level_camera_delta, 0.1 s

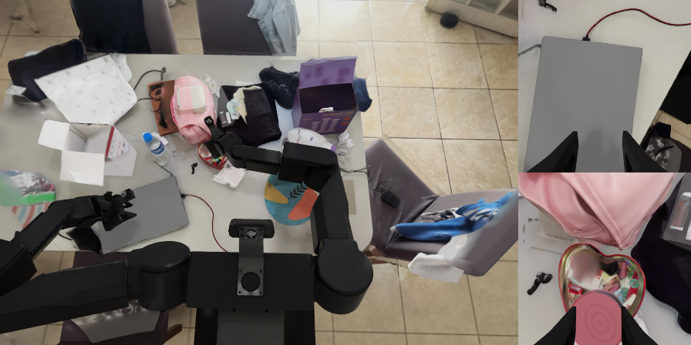R -161 1047 469, -37 85 37, 80 9 60, 35. L -410 962 199, 38 90 20, 48 -1 -88, 34. Camera 1172, 0 95 32, 100 0 0

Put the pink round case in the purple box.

R541455490504486493496 L500500500500500500501
